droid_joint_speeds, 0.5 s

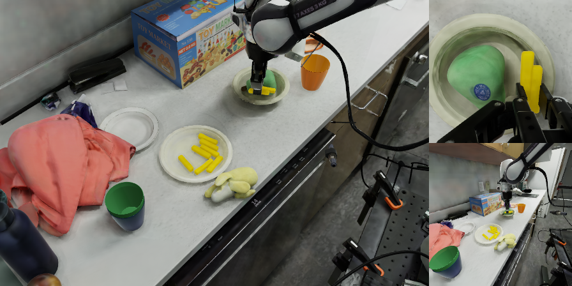R joints -31 16 19 -116 -8 131 -27, 575 -138 63, -2 -2 -100, -33 94 -1, 19. Camera 247 611 802, 34 -55 -77, -86 -52 -1

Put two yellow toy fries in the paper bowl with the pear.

[0.00, 0.05, -0.01, -0.02, -0.02, 0.07, 0.00, 1.00]
